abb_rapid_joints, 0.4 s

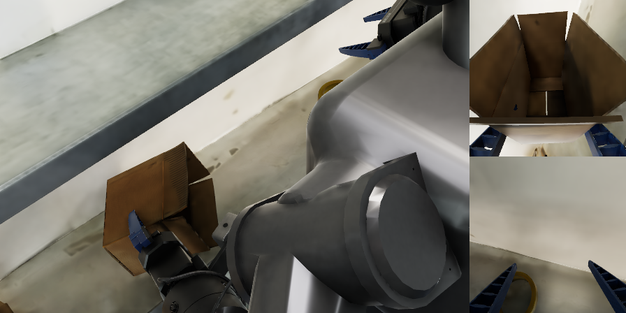R joints 18 -22 -34 -143 123 -70 71, 344 -322 132, 80 20 -57, 25 -97 2, 101. L joints 43 58 -26 -144 -73 28 62, 274 219 97, 92 -24 -32, -37 -26 -89, 82. Camera -123 416 788, 47 -43 -77, -67 -74 0
T_ROB_R: MoveAbsJ [17.8,-22.0,-33.5,-142.7,123.4,-70.2,70.6], vmax, fine, tool0;
T_ROB_R: g_MoveTo 101.0;
T_ROB_L: MoveAbsJ [42.9,58.1,-26.2,-144.5,-72.8,28.3,62.4], vmax, fine, tool0;
T_ROB_L: g_MoveTo 82.4;

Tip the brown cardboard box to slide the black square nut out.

T_ROB_L: MoveAbsJ [41.7,50.9,-32.0,-142.4,-82.9,34.0,76.0], vmax, fine, tool0;
T_ROB_L: g_MoveTo 75.3;
